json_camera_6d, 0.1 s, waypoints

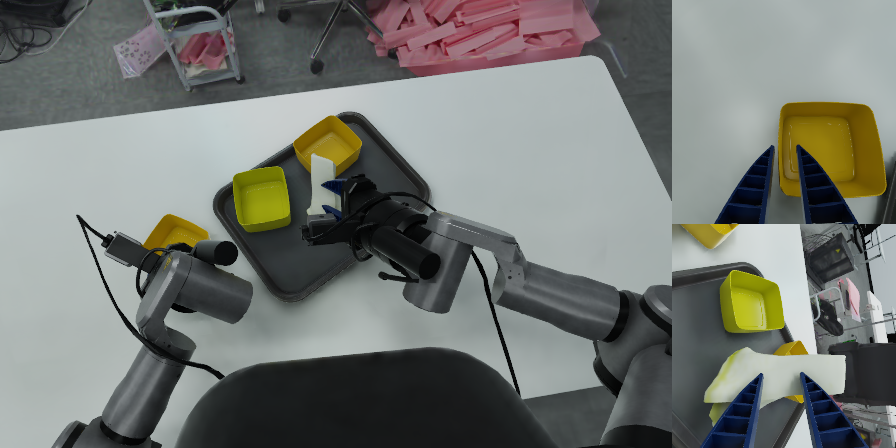R -12 -49 802, -54 -32 77, -2 -92 -40, 37. L -338 88 843, -56 -1 83, 41 -87 27, 22. Camera 904, 0 -38 -93
{"right": {"position": [-0.012, -0.049, 0.802], "rotation": [-0.838, 0.235, -0.492, -0.022, -0.917, -0.399], "gripper": 0.037}, "left": {"position": [-0.338, 0.088, 0.843], "rotation": [-0.718, -0.491, -0.493, 0.408, -0.871, 0.273], "gripper": 0.022}}

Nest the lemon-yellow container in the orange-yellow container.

{"right": {"position": [-0.012, -0.049, 0.802], "rotation": [-0.837, 0.236, -0.493, -0.023, -0.917, -0.399], "gripper": 0.031}, "left": {"position": [-0.253, -0.003, 0.868], "rotation": [-0.463, -0.774, -0.432, 0.826, -0.554, 0.107], "gripper": 0.023}}
